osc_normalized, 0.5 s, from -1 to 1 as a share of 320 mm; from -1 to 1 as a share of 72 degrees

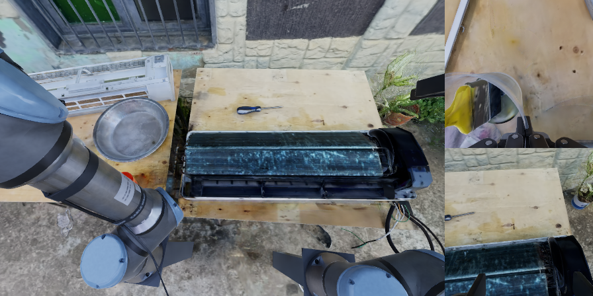R 376 -370 424, 47 -1 -88, -1 -100 1, 88. L 404 675 124, -10 4 -99, 98 -17 -11, 4. Camera 77 3 761, 41 9 -91, 11 -99 -5

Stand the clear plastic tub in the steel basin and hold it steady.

[0.000, 0.000, 0.000, 0.000, 0.000, 0.000, -1.00, -0.002, 0.018, 0.086, -0.002, 0.004, 0.137, 0.99]
